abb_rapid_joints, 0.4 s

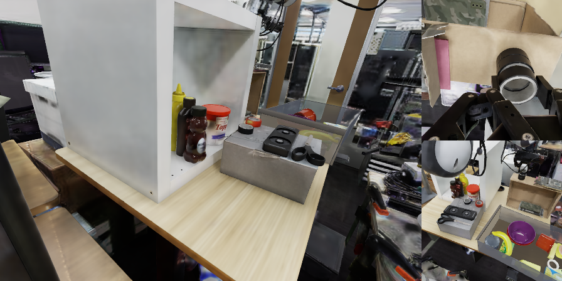R joints -23 26 1 -81 8 123 -28, 720 -256 292, 29 2 -96, -7 100 0, 46. Camera 310 588 313, 46 -79 -40, -84 -54 10
MoveAbsJ [-22.6,26.2,0.8,-81.2,8.3,122.5,-28.2], vmax, fine, tool0;
g_MoveTo 46.0;

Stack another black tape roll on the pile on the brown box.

MoveAbsJ [-22.6,26.5,0.8,-80.6,8.2,121.6,-28.1], vmax, fine, tool0;
g_MoveTo 61.9;
